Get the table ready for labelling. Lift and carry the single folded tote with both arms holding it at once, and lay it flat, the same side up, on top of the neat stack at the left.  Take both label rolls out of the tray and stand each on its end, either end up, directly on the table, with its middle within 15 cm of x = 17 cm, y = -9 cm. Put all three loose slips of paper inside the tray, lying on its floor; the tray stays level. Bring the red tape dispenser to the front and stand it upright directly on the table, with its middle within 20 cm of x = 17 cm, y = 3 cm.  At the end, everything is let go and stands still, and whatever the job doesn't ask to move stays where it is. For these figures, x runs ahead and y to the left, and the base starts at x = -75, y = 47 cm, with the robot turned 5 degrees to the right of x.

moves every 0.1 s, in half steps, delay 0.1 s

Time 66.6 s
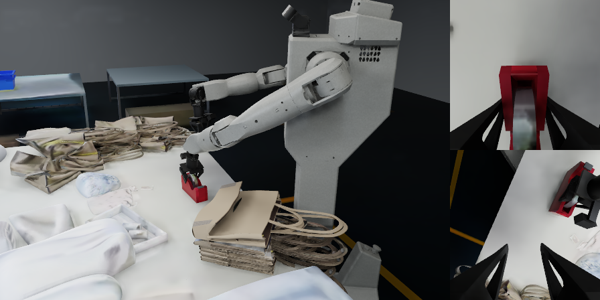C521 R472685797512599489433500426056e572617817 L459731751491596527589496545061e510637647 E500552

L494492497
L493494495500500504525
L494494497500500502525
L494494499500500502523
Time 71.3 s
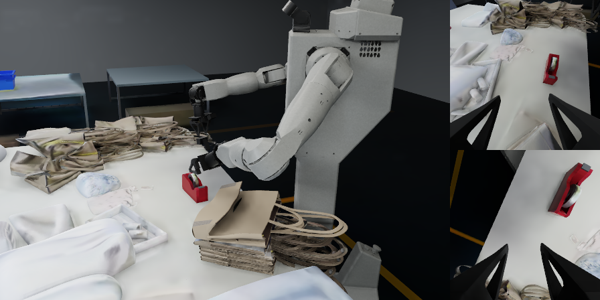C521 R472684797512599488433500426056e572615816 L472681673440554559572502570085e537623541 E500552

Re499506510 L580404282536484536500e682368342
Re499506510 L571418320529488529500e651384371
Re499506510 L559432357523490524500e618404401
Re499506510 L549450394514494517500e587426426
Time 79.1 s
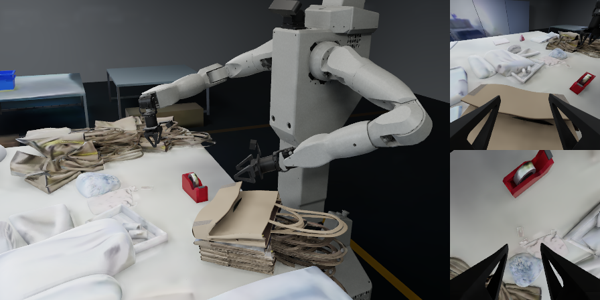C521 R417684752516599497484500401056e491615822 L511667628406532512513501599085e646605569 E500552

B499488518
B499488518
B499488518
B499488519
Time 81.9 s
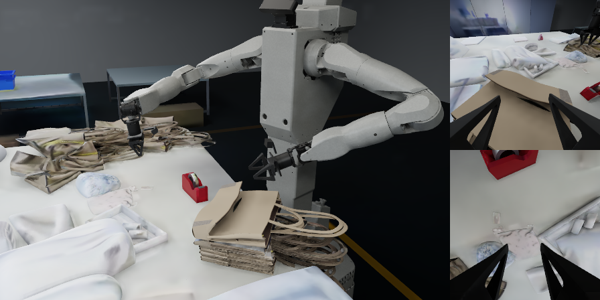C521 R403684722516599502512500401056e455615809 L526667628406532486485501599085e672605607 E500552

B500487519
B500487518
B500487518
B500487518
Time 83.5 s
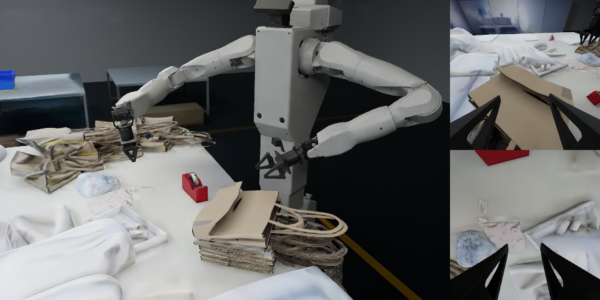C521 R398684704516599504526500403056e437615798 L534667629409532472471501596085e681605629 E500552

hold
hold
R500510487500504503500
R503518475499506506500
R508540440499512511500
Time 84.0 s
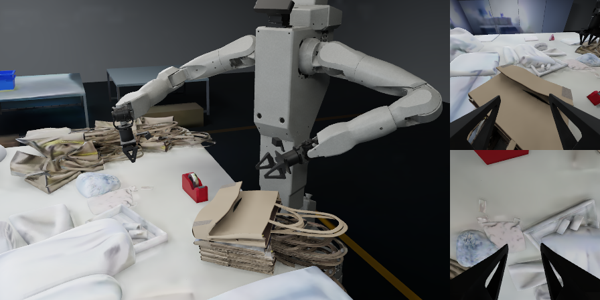C521 R398685703513599504524501403056e438618795 L534667629409532472471501596085e681605630 E500552

R512558410498514517500
R520570388498516520500e512550413
R528576379497518518500e517550404
R520568378496518521500
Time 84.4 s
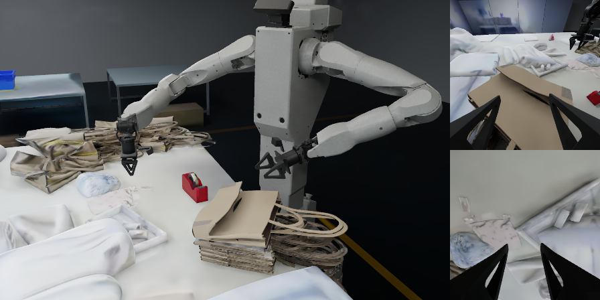C521 R400699687501600503511503401056e440625783 L534667629409532473472501596085e681605630 E500552

R511558383495518522500
R509536423496510514500
R513542427499510511500
R502532455500510510500
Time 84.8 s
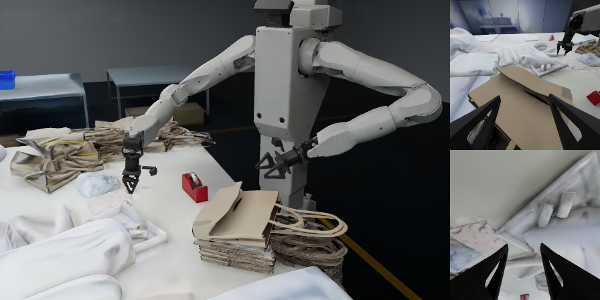C521 R402708669489599501502501400056e444633767 L534667629409532472471501596085e681605630 E500552

R503540436499514514500
R512530444496508508500
R512546436499508511500
R513560430499510514500
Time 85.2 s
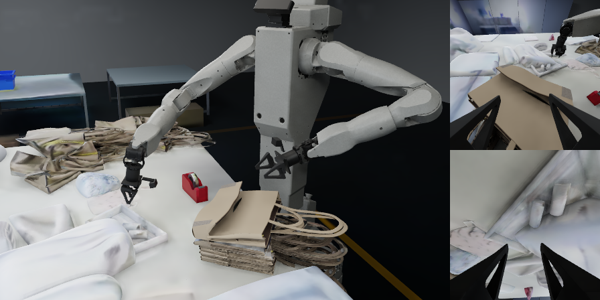C521 R402715659481598501494500400056e449636756 L534667629409532473471501596085e681605630 E500552

R505572449499510511500
R519574464
R508556488
R497540505
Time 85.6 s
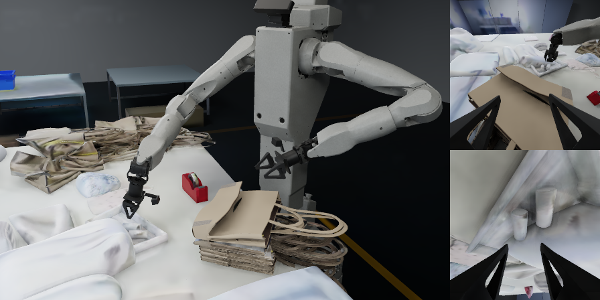C521 R403728650477597501490498401056e454640746 L534667629409532472471501596085e681605630 E500552

R495518507
R497508503
hold
hold
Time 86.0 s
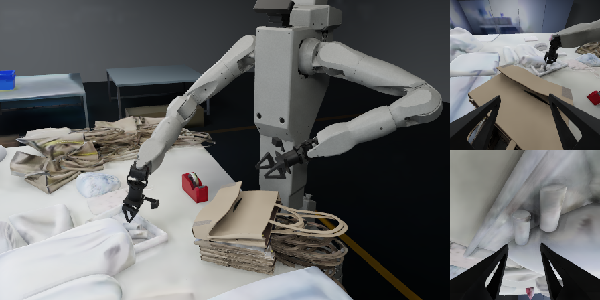C521 R402730651476597502489499401056e456640744 L534667629409532472471501596085e681605630 E500552

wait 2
R502518509501502502491
R502532519501504502491
R503538516501504502495
R504544515
R503542507
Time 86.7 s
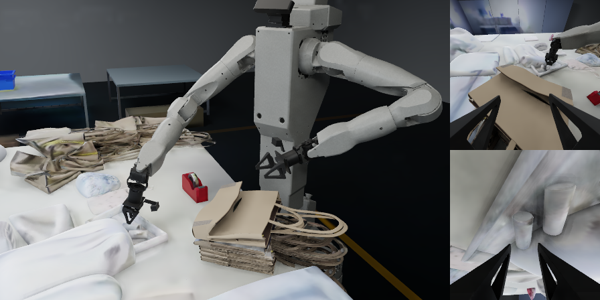C521 R401735653475597502488499401047e457642743 L534667629409532472471501596085e681605630 E500552

R504536499
R506532498
R504530499
R502522499
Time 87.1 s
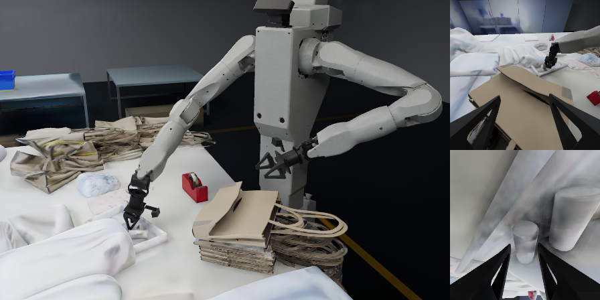C521 R402741653475597502487499401047e460643740 L534667629409532472471501596085e681605630 E500552

R501514502
R500508500500500500460
R500506500500500500460
R500504500500500500465
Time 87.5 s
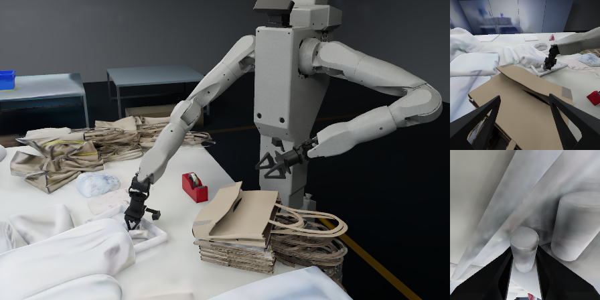C521 R402743653476597502487499401036e461643739 L534667629409532472471501596085e681605630 E500552

R501502502500500500465
R498502501500500500465
hold
R498488501
R500476500
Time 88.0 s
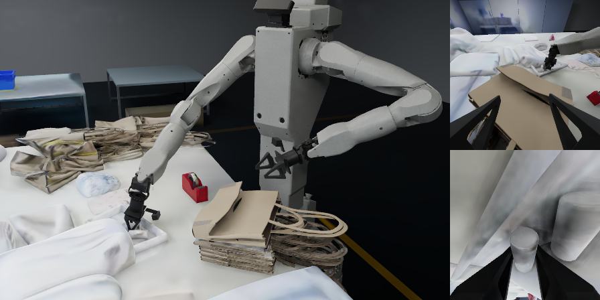C521 R402743653476597502487499401036e461643739 L534667629409532472471501596085e681605630 E500552

R498444501
R492420506
R483412517492512496490
R476416524485520494490
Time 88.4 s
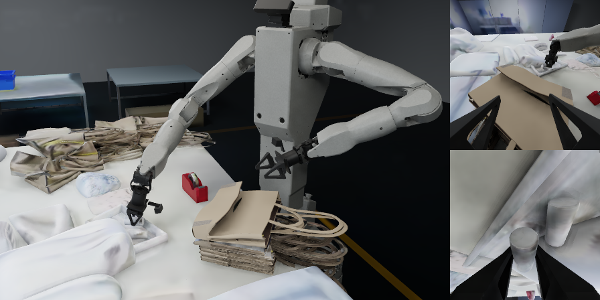C521 R405731653478597501487498401036e456642748 L534667629409532472471501596085e681605630 E500552

R471436544473532489490
R472452558463544483490
R476486578461548477490
R482508571477534485490
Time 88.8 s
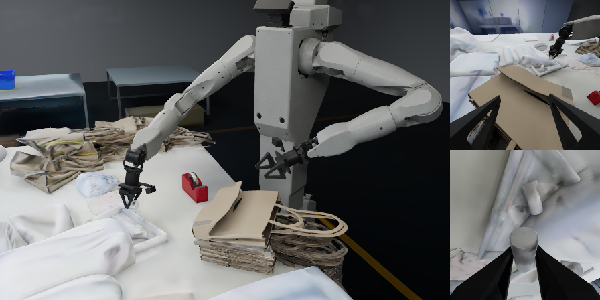C521 R399716657486597479459475412036e451641763 L534667629409532472471501596085e681605630 E500552

R489510563477532485490
R498500535479526486490
R492486532470532486490
R483492539477530488490
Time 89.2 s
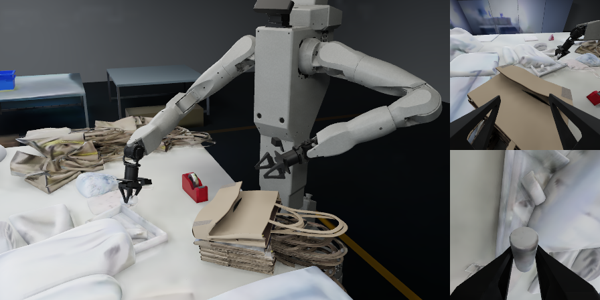C521 R398717665491594468442469425036e453643777 L534667629409532473472501596085e681605629 E500552

R483488545472534484490
R488498546479528486490
R496506549475530485490
R496502542476528486490
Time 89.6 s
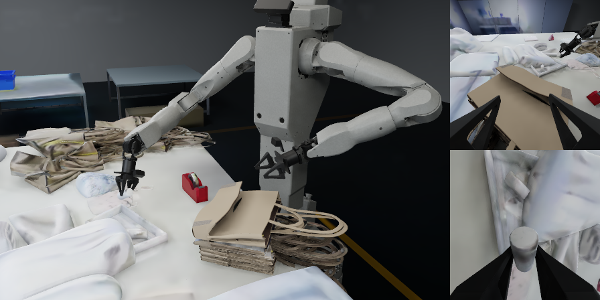C521 R394713672490586450423461449036e457646790 L534667629409532473472501596085e681605629 E500552

R494496543472534484490e541526557
R493500545477530485490
R494500546473532483490
R503504539477526485490
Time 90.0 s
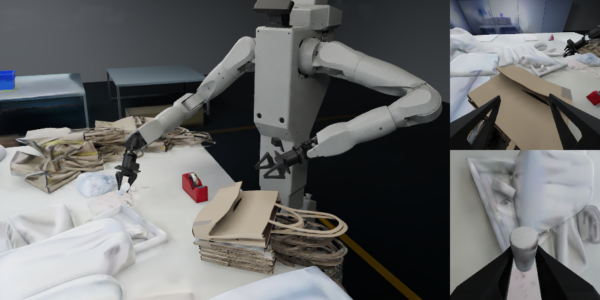C521 R390710679485577438412461472036e462649798 L534667629409532473472501596085e681605629 E500552

R506506542473530483490
R503504536477526485490
R504504546475528485490
R506508542481520490490
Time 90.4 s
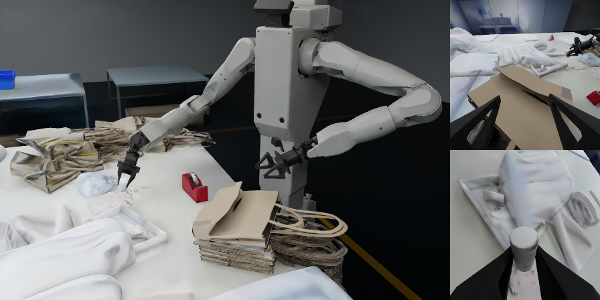C521 R388708687478565428405468500036e472654806 L534667629409532473472501596085e681605629 E500552

R505502550474526487490
R506506542481520490490
R508504558477522488490
R512510544485514491490
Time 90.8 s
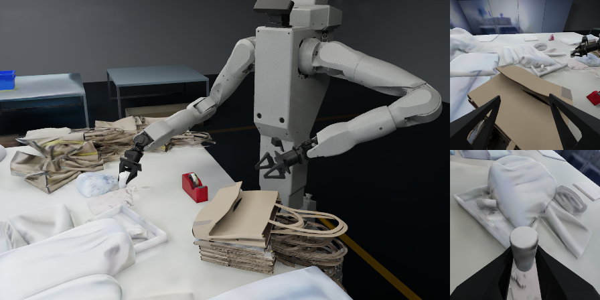C521 R387708696471556423405476519036e481657813 L534667629409532473472501596085e681605630 E500552

R503502564477522490490
R510512592476524489490
R506506616471530490490
R523532636481522489490
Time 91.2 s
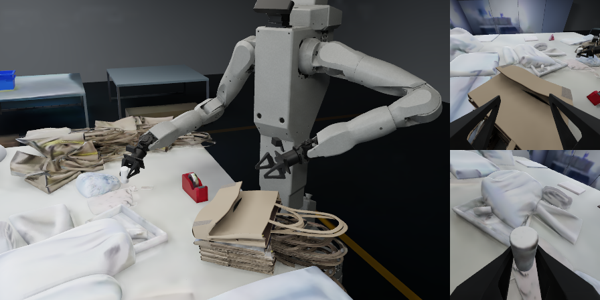C521 R385705709461544419408484536036e491660819 L534667629409532473471501596085e681605630 E500552

R529538638484518493490
R529536641486514496490e581496553
R524530645487512497490
R524532648489510499490
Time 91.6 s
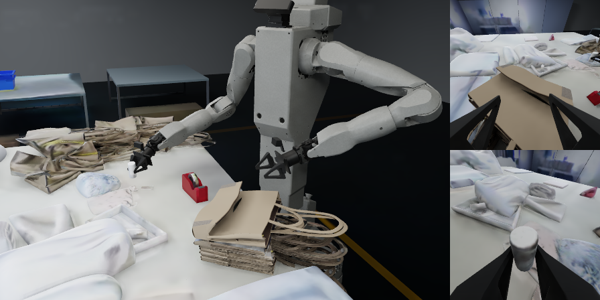C521 R389711740452535420413492549036e507659831 L534667629409532472471501596085e681605630 E500552

R525534649492510499490
R522532652489512499490
R525534652489512499490
R523536649490512498490
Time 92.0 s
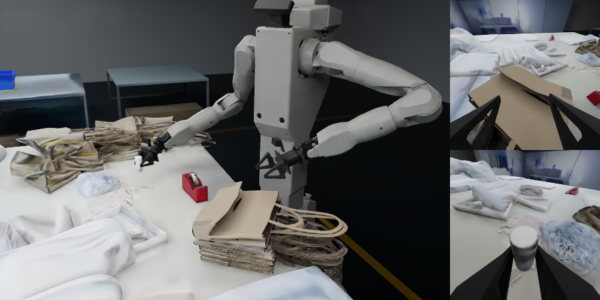C521 R392715769445528421417496556036e517656838 L534667629409532472471501596085e681605630 E500552

R522534642492510499490
R514542610493508501490
R509552578494508499490
R506562533
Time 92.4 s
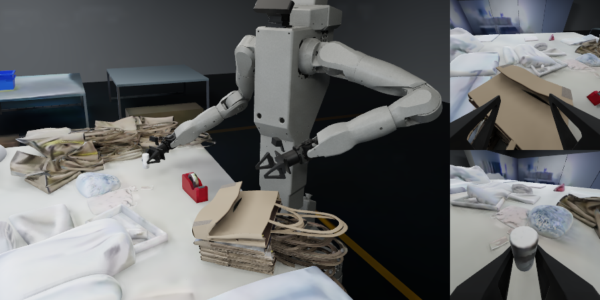C521 R395722792441525423421498561036e521655840 L534667629409532473471501596085e681605630 E500552

R500562503
R496546488
R492530491
R493516495
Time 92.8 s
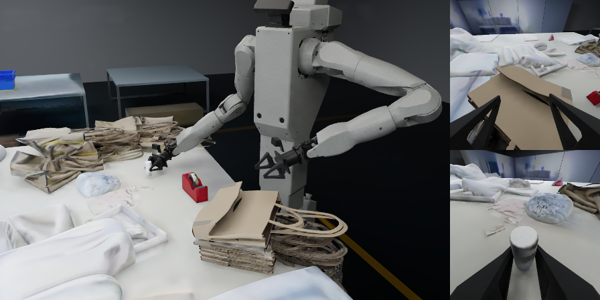C521 R396733795440525424422500562036e519658835 L534667629409532473472501596085e681605629 E500552

R494510499
R497502497500498500527
R499500496500498500527
R499500496500498500525
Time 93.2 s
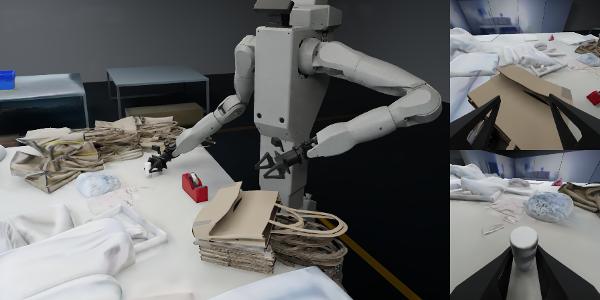C521 R396735795439524424422500563055e517659834 L534667629409532473472501596085e681605629 E500552

R499498496500498500506
R499498496
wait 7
R504490505
R506478508
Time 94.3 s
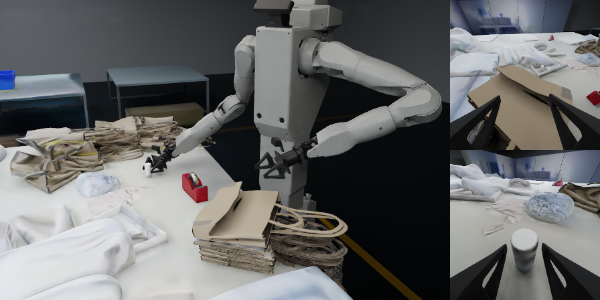C521 R395734794440524424421500562061e518658835 L534667629409532473472501596085e681605629 E500552

R514448517
R522430534
R520428512503500500500
R519444479
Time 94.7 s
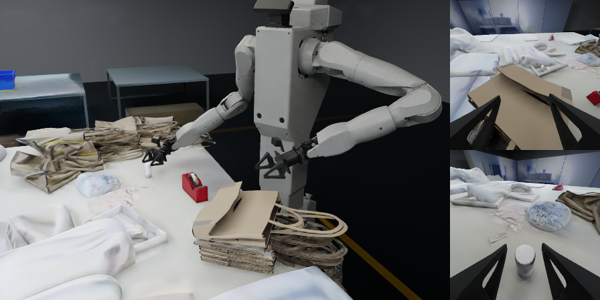C521 R396723796441524423421499561061e522655840 L534667629409532473472501596085e681605629 E500552

R510462420506494498500
R494470379507490499500
R485476355510488500500
R471470348508488501500e459526466
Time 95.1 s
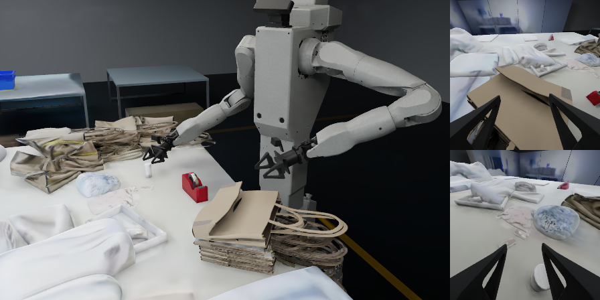C521 R399717778445531422418497557061e523654842 L533667630409532473472501596085e681605629 E500552

R467466346507488502500e450528458
R467468346507490502500
R471472345508490501500
R470470349508490501500
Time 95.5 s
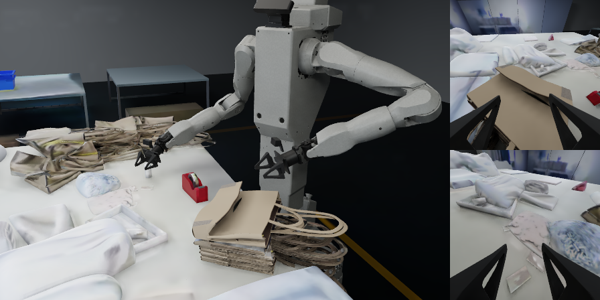C521 R394714747452537421413494550061e513658834 L533667630409532473472501596085e681605629 E500552

R468468350510488502500
R469468352511486504500
R474470358514484507500
R477474364518480509500
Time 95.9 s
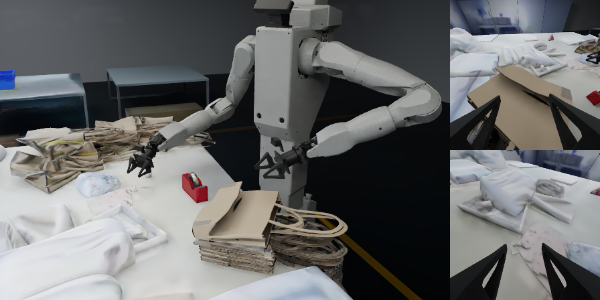C521 R392710722459543420409490541061e501661825 L533667630409532473472501596085e681605629 E500552

R484484376523474512500
R486486388525472515500
R484484430516482510500
R489484436517478512500
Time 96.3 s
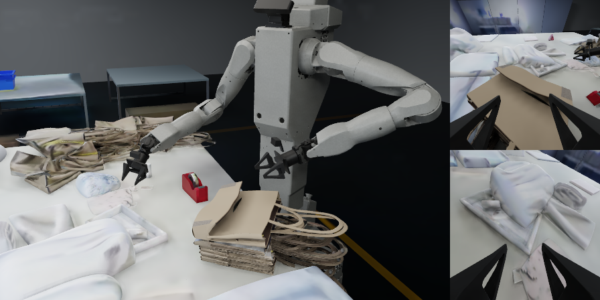C521 R391708695471553420405478520061e485659814 L534667629409532473472501596085e681605629 E500552

R494494461516484510500
R505508449522478511500
R499496457515484509500
R506500447523474512500
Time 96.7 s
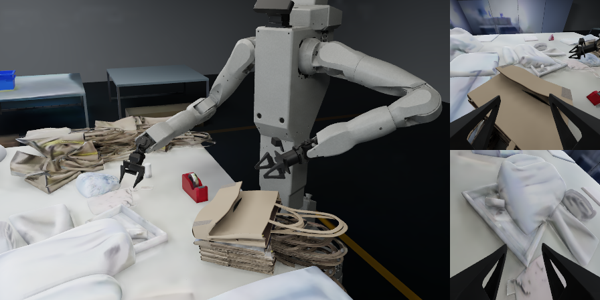C521 R394711687479563425405470502061e476656808 L534667629409532473472501596085e681605629 E500552

R499492457516478513500
R499492452521472516500
R498494460519478513500
R509502457525470515493
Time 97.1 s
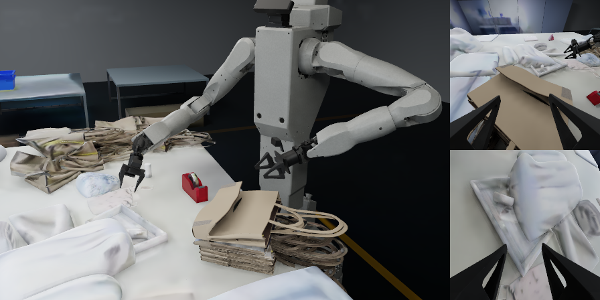C521 R396711679486572432410463479061e468653801 L534667629409532473472501596085e681605629 E500552

R506496459520474515493
R508496452522470518500
R504494458520472515500
R508498452524468517500
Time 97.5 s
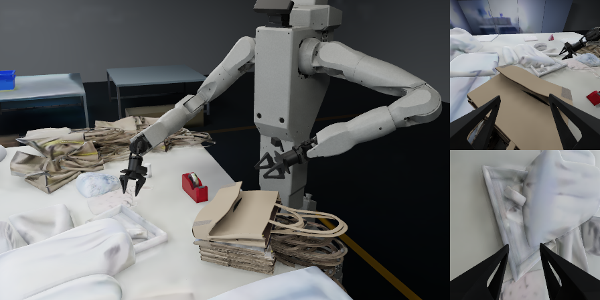C521 R400713671491582444420460454054e461649793 L534667629409532473472501596085e681605629 E500552

R506496457520472515500
R509496448521470516500
R515496452519472513500
R521502444524468517500
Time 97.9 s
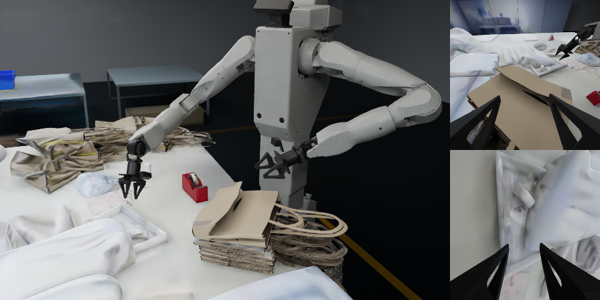C521 R401715665492590457437462432054e456646783 L533667629409532473472501596085e681605629 E500552

R519498448520472512500
R520500440523466515500
R515496446519472513500
R519500438525466518500
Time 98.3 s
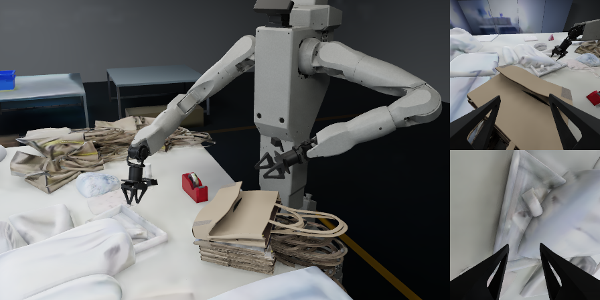C521 R405717658489596472457471415054e453644770 L533667629409532473472501596085e681605629 E500552

R519498448520472512500
R528502436525464515500
R519494448517472512500
R523508443525466515500
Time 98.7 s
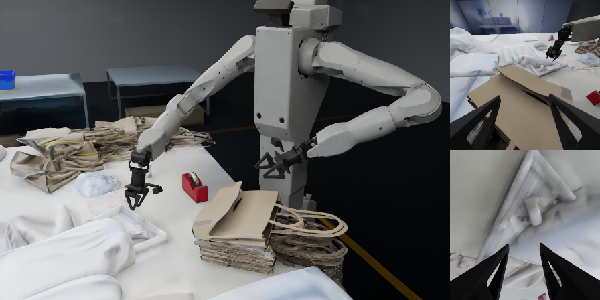C521 R408718650483598488480484403054e454641756 L533667629409532473472501596085e681605629 E500552

R529512428531456519500
R524542444525466515500
R531554446509482505500
R516550472503494500500
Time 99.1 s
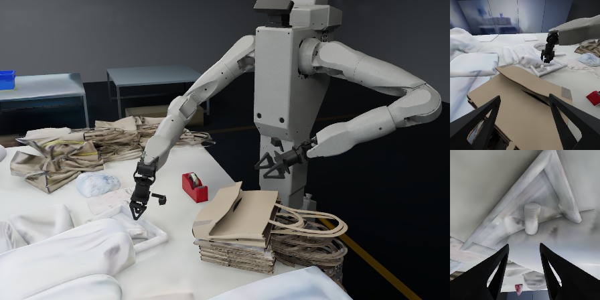C521 R413723638476597497502497400054e457640741 L534667629409532473472501596085e681605629 E500552

R500544500
R503528503
R504512499
R507504497
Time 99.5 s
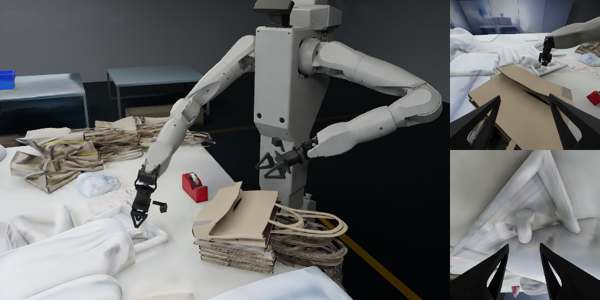C521 R411729639475597500502500400054e460641735 L534667629409532472471501596085e681605630 E500552

R509504495
R509506495
R507506497
R507504497
R504502499
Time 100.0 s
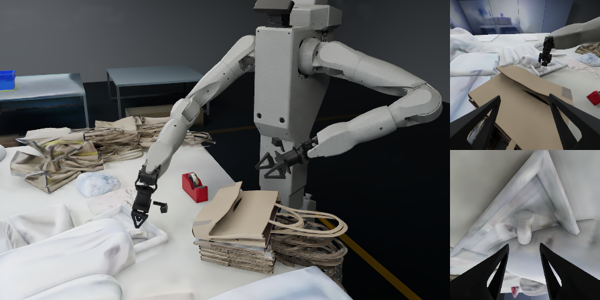C521 R413729638475597499503500400054e460641735 L534667629409532472471501596085e681605630 E500552

hold
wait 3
R498518501
R498536501
R498542504
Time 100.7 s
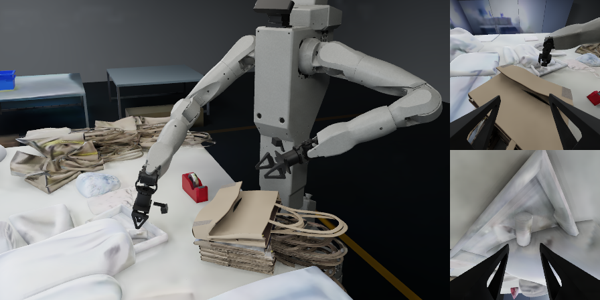C521 R412732638475597498503499400054e461641734 L534667629409532472471501596085e681605630 E500552

R505540503
R506534498
R505534496
R503530497
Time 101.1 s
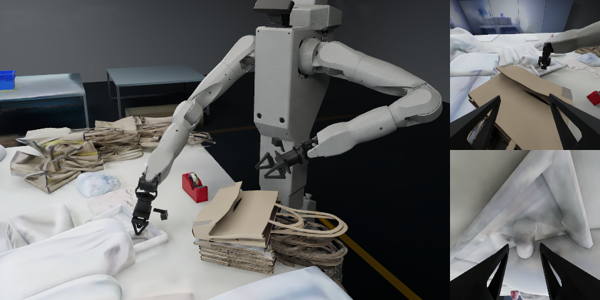C521 R412739639476597499503499400054e465642731 L534667629409532472471501596085e681605630 E500552

R503528497
R503518497
R502512499
R500506497498500501460
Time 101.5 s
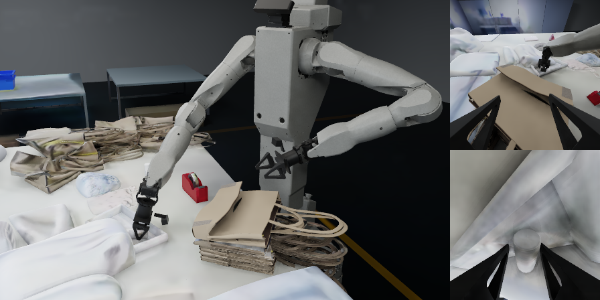C521 R413743639476597499503500400054e467643728 L534667629409532472471501596085e681605630 E500552

R499504498498500501460
R499502498500500500460
R496500501500502500465
R499500498500500500465
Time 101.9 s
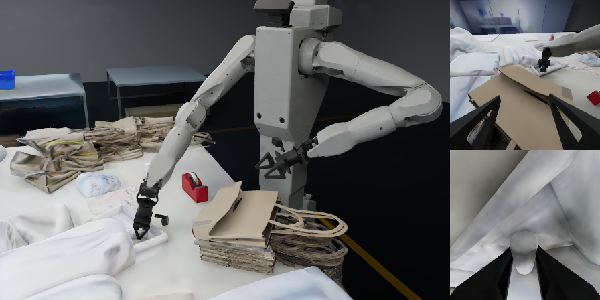C521 R413743639476597499503499400036e468643728 L534667629409532472471501596085e681605630 E500552

R499500498500500500465
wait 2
R500488500
R500476500
R498442501
R491418505
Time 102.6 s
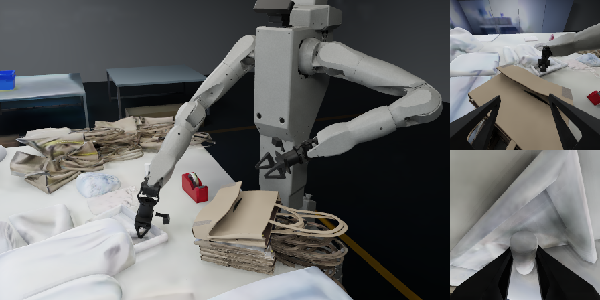C521 R415739638476597499504500400035e465643731 L534667629409532472471501596085e681605630 E500552

R481412518490512498490
R471416528485520494490
R464438554473534486490
R461460575464546478490
